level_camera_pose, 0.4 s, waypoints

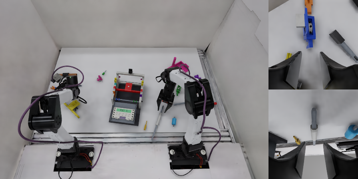R 168 893 414, -13 94 -32, 93 0 -37, 35. L -442 900 527, -70 57 43, 53 0 85, 39. Camera 946, 0 85 53, 100 0 0
R542723353487594468593500463035 L390725382430557543553500585039

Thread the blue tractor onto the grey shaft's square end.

R541729351487594468593501463035 L384728384420551532546516587039
